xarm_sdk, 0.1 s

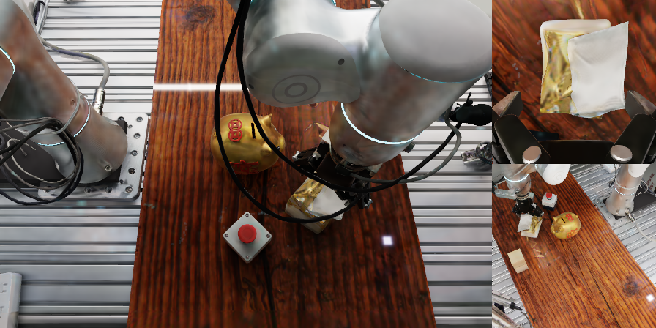R 513 -107 87, 0 0 -100, 80 -60 0, 93. Camera 361 -312 725, -1 37 -93, 100 1 -1
arm.set_servo_cartesian([512.6, -106.9, 87.1, 180.0, 0.0, 53.3])
arm.set_gripper_position(845)

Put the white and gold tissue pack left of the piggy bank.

arm.set_servo_cartesian([513.0, -106.9, 73.2, 180.0, 0.0, 53.4])
arm.set_gripper_position(850)
